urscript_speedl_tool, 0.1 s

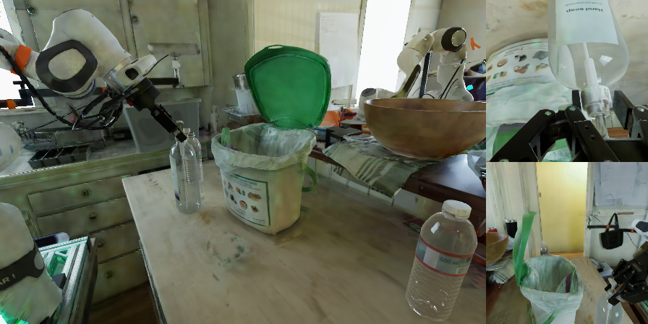R -177 145 644, 55 82 19, -33 0 94, 40. Camera 369, -1 33 94, 100 3 0

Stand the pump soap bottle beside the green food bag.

speedl(in_tool([-0.002, 0.002, -0.003, -0.02, -0.01, 0.02]), a=5)
rq_move(76)
